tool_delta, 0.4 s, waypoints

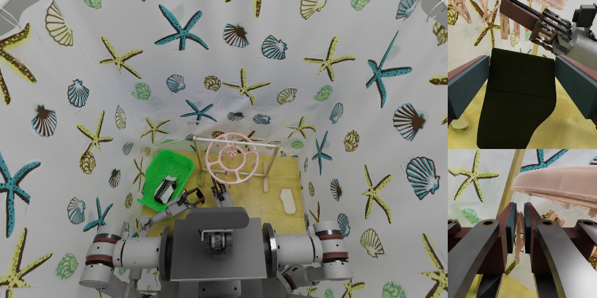R -49 1203 523, -38 -35 86, 90 -33 27, 8. L -125 1260 444, 83 7 55, 55 -11 -83, 66. Camera 1450, 1 86 51, 100 -1 0

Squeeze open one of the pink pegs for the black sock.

R500499499500500500492 L500500500500500500495
